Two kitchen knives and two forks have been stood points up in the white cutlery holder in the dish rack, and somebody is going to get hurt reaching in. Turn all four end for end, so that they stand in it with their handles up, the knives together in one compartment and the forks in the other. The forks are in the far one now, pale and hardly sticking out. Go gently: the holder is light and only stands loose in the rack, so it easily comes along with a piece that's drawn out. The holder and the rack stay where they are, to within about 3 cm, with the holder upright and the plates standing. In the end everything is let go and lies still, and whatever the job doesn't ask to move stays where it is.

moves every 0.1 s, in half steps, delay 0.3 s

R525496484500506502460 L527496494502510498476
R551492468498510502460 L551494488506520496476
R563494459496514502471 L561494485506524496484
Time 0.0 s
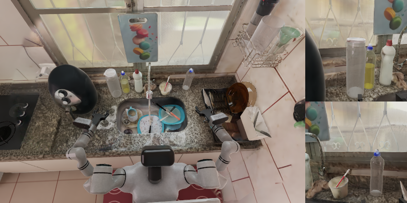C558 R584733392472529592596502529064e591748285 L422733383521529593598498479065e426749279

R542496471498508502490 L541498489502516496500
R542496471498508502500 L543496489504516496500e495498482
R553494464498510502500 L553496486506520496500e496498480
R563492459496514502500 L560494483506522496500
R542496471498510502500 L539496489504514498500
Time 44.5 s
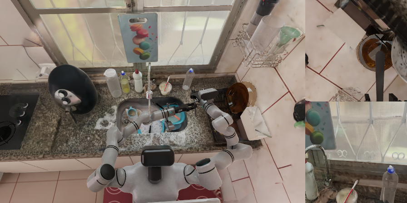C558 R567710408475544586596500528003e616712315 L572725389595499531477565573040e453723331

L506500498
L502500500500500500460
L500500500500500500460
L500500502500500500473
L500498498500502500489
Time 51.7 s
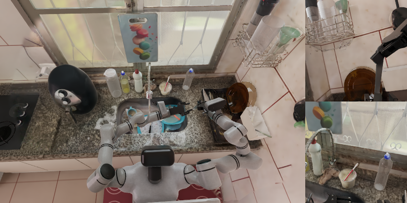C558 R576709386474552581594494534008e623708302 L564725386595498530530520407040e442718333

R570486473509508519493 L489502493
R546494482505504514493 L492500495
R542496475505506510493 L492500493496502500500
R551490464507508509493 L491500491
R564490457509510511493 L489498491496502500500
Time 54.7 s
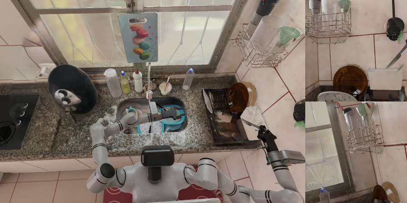C558 R647693339505514599598518493008e613725260 L552726378598500522522503403040e429713332

R541502491492510501493 L492500493
R539506491492508501493 L494500494
R537502491494508500493 L494500494498502500500
R529502492496508500493 L496500496
R523502494496506502493 L496500496
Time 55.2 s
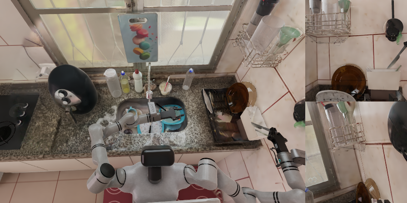C558 R660694336515521597597518481008e616718258 L551726377598500521521501402040e427713331

R520504496496504502493 L498500496
R518502495496504500493 L498500496
R516502495496504500493 L496500496498500500500
R516502495496504500493 L496500496
R516502495496504500493
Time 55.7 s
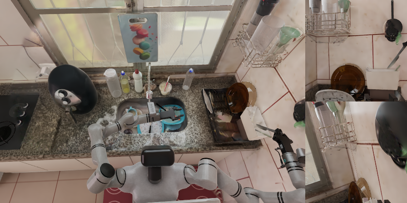C558 R666694335519524595595518476008e618715257 L550726376598501521521501402040e426713331

R510502497
R506502498
R504502498
R502502498
hold
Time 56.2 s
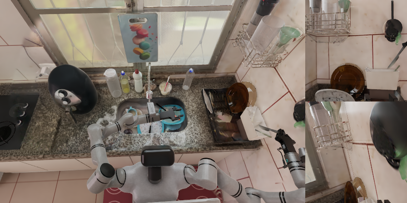C558 R669694335521525594595518474008e618714257 L550726376598501521521500402040e426713331

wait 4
R500530506498504502493
R499560514494508504493
R499550512496506506493
R499546512498504504493
R501556514496506504493
R499550512496506504493
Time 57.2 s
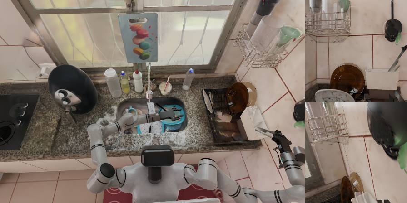C558 R669701336524529593594518470008e616718258 L549726376598501521521500402040e426713331

R499538510498506502493
R499538512498504502493
R499540510498504504493
R499530508498504502493
R498520506
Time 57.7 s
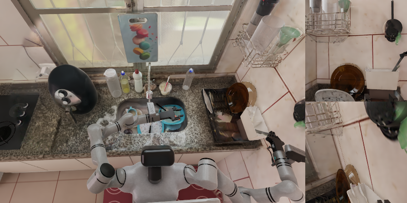C558 R669713338528533590592519465008e613725259 L549726376598501521521500402040e426713331

R498516506
R500514506500502502493
R500516506
R500514506498500502493
R500514506
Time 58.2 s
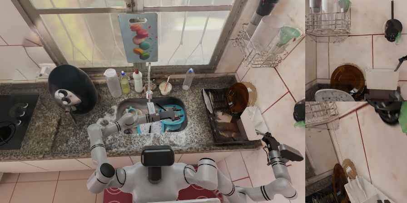C558 R669719340530535589590519462008e610729260 L549726376598501521521500402040e426713331

R500514506500502502493
R500510504
R498508502
R498508500
R498508500
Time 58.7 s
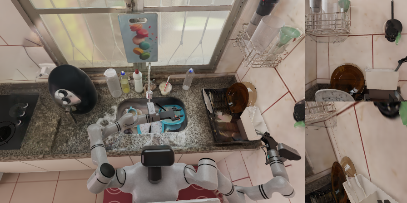C558 R669722341531536588590520461008e609730261 L549726376598501521521500402040e426713331

R498506500
R498506502
R498506502
R498506500
R498506500
R498506500
R498506500
R498506500
R498504500
R498504500
R498504500
R498504500
R498504500
R498504500
R498504500498500500525
R498504500498500500525
R502496500502500498520
R504490500502500498505
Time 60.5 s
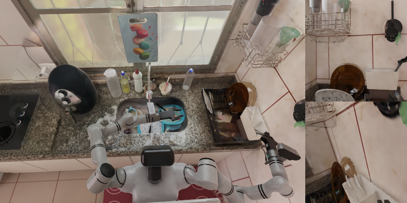C558 R669722341531536588590520460010e609731261 L549726376598501521521500402040e426713331

R502492500
R502494500
hold
R497476482
R493456463
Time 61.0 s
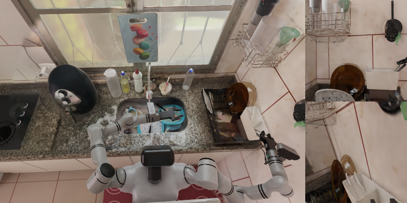C558 R669723341530537588590520461032e609730261 L549726376598501521521500402040e426713331

R495460463
R496476476
R499490488
R500496496
hold
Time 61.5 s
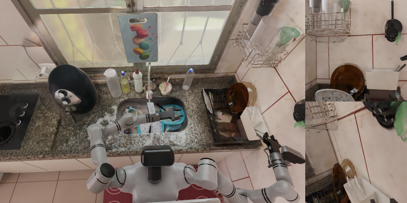C558 R668716336531536588590520461032e610727257 L549726376598501521521500402040e426713331

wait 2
R498506528498496498491
R499510558496492494491
R498508576495490492494
R500502552496494494500
R500500552496494494500
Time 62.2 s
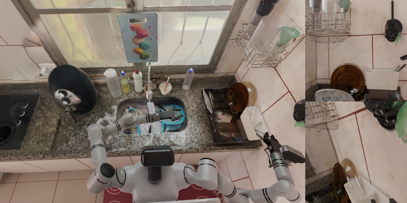C558 R668716338529537588591518462027e612726258 L549726376598501521521500402040e426713331

R501506562497494492500
R498506576497490492500
R500502552496494496500
R500500552496494494500
R501504564497492492500
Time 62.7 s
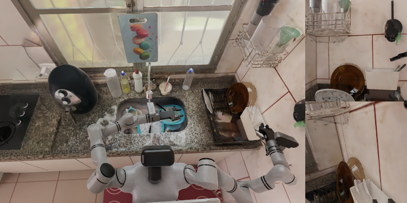C558 R668718354526539588594511467024e615725267 L549726376598501521521500402040e426713331

R498506576497490492500
R500500552498494494500
R500502552496494494500
R501506562494494494500
R496504572497492492500
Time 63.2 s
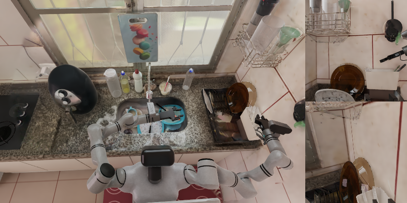C558 R667720369522541588596505474024e619723276 L549726376598501521521500402040e426713331

R500498552498494494500
R501500544498494496500
R501500542498496494500
R497502538498496496500
R500500530498496496500
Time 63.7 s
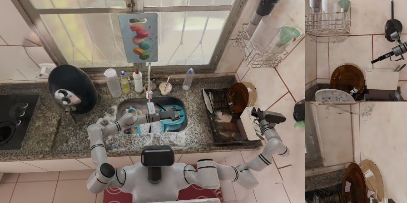C558 R667722382519543588598499479024e621721285 L549726376598501521521500402040e426713331

R502500526
R500498522498498498500
R499500518
R499498516500498496500
R499500516
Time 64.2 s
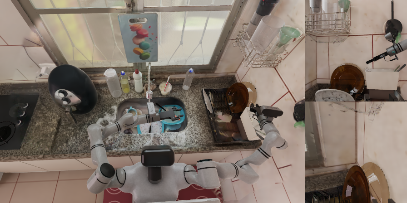C558 R667723390518544588598496482024e621718290 L549726376598501521521500402040e426713331

R501502516498498498500
R499502512
R500498506
R500498504
hold
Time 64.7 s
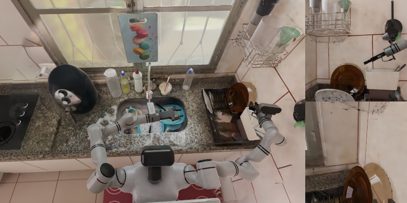C558 R667723393518545588598494483024e622717293 L549726376598501521521500402040e426713331

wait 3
R500516498
R502530496
R500538494
R500524496
R500520498
R500518498
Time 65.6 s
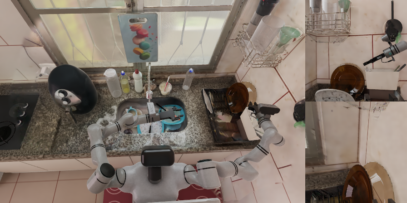C558 R667726394518545588598493484024e621719293 L549726376598501521521500402040e426713331

R500520496
R500518496
R500518498
R500516502500498502488
R500512504500498502488
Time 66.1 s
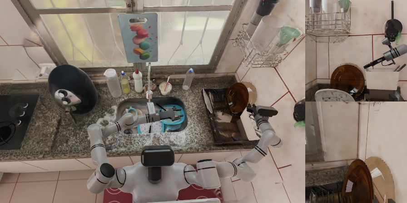C558 R668730394518545588598493483024e620721292 L549726376598501521521500402040e426713331

R500504504502500500480
R498498504502500500487
R498502500500500500495
hold
hold
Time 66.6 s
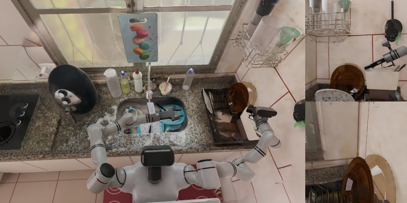C558 R668732394517544588598494484005e619722292 L549726376598501521521500402040e426713331

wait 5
R500478506 L500500498496498498500
R499456514 L502500500492496497500
R498432522 L504500500490496497500
R496426524498498498496 L504498500490496497500
R497444518 L504498498492498497500
R496442520 L502498500494498498500
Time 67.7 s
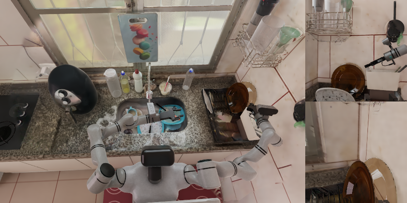C558 R667728396517545588598495484005e620719294 L550726376598501522522497403040e425714330

R492438521498498498496 L502498500494496498500
R492430523 L504500500494496498500
R492430523498498496496 L504500498492496497500
R492432523 L502500500492496497500
R492428523 L502498500494496498500
